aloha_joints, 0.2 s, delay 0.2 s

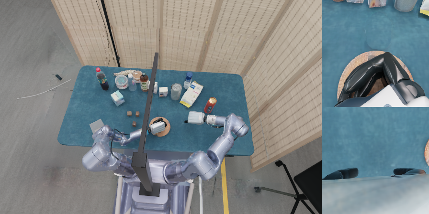R joints 53 -72 -19 -52 -127 78 10, 369 -230 107, 0 0 -100, 5 100 0, 62, tips -13 89 124, -24 140 140, -27 79 87, -39 82 70, -56 79 65. L joints -51 -121 3 -45 100 62 70, 395 -3 20, 74 1 -68, 2 -100 0, 30, tips 8 97 112, 28 125 138, 30 80 88, 41 82 68, 57 79 64. Camera -170 -46 1295, 47 3 -88, 10 -100 2
[-0.893, -2.115, 0.045, -0.792, 1.746, 1.076, 1.226, 0.29, 0.008, 0.097, 0.112, 0.028, 0.125, 0.138, 0.030, 0.080, 0.088, 0.041, 0.082, 0.068, 0.057, 0.079, 0.064, 0.926, -1.259, -0.323, -0.911, -2.223, 1.368, 0.175, 0.60, -0.013, 0.089, 0.124, -0.024, 0.140, 0.140, -0.027, 0.079, 0.087, -0.039, 0.082, 0.070, -0.056, 0.079, 0.065]

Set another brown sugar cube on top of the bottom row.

[-0.893, -2.113, 0.045, -0.801, 1.742, 1.064, 1.228, 0.48, 0.009, 0.095, 0.116, 0.028, 0.131, 0.139, 0.030, 0.080, 0.088, 0.041, 0.082, 0.068, 0.057, 0.079, 0.064, 0.926, -1.259, -0.323, -0.911, -2.223, 1.368, 0.175, 0.66, -0.013, 0.089, 0.123, -0.024, 0.139, 0.140, -0.027, 0.079, 0.087, -0.039, 0.082, 0.070, -0.056, 0.079, 0.065]
